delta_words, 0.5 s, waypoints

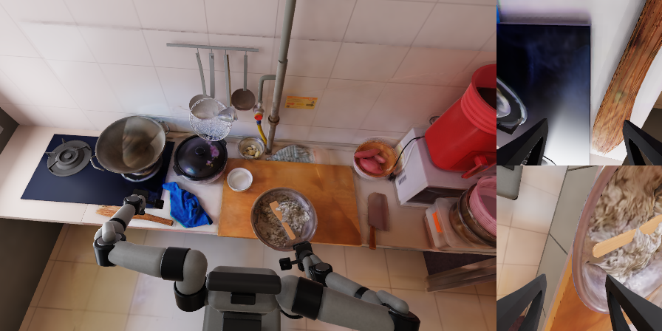R 234 1201 262, -14 88 45, -26 -47 84, 56. L -499 1248 494, -25 94 24, -12 21 -97, 67. Camera 1343, 1 87 49, 100 -2 0

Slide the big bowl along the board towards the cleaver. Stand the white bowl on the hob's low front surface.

R close 1 L right 117 up 14 away 17 tipnear 1 tipright 4 close 5
